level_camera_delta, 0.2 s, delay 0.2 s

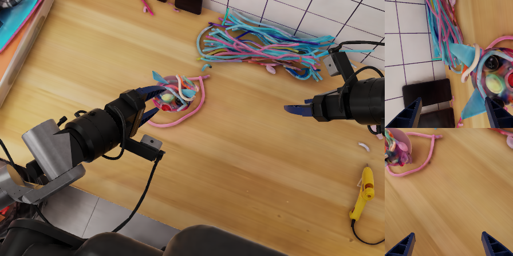R 240 960 290, -56 80 23, 81 47 35, 62. L -81 959 304, 62 55 56, -30 82 -48, 59. Camera 1164, 0 97 24, 100 0 0

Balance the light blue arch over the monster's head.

done
